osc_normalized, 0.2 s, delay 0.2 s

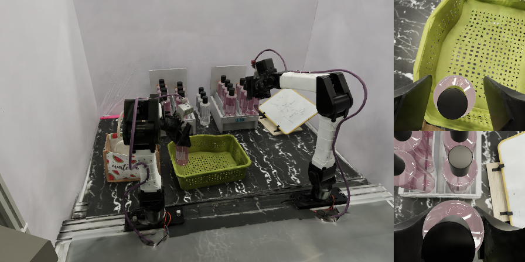R 467 -188 215, 85 2 -53, 3 -100 0, 51. L 294 158 130, 27 -79 -55, -95 -32 0, 70. Camera -653 264 776, 83 -14 -54, -16 -99 0

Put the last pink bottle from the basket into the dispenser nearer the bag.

[0.000, 0.000, 0.000, 0.000, 0.000, 0.000, 0.77, -0.024, 0.003, -0.035, -0.003, 0.031, -0.003, -0.56]
